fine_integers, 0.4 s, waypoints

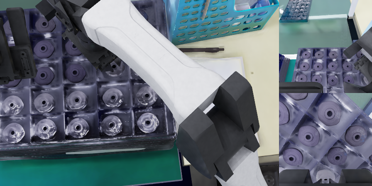R 354 43 194, 14 1 -99, 59 -81 7, 13. L 337 211 334, 77 1 -64, -1 -100 -3, 72. Camera 97 19 848, 29 -3 -96, -11 -99 0
35404,4290,19364,29498,9641,2120,1268,33743,21106,33379,-28278,285,-13208,7249

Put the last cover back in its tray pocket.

35053,4659,18458,29450,9640,1655,0,33743,21105,33376,-28285,291,-13195,7254
